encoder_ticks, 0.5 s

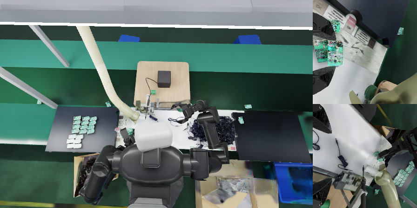R joints -9 -34 4 -118 9 -1 98, 355 -128 245, -5 69 -72, 84 42 34, 92. L joints 41 23 -17 -134 44 18 55, 271 219 57, 66 21 -72, 40 -91 10, 56. Camera -40 -34 1407, 38 3 -92, 4 -100 -1
1941,1666,2098,700,2155,2039,3162,92,2517,2312,1858,519,2552,2249,2673,56

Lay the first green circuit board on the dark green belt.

1941,1666,2098,700,2155,2039,3162,92,2432,2296,1772,566,2549,2230,2720,45
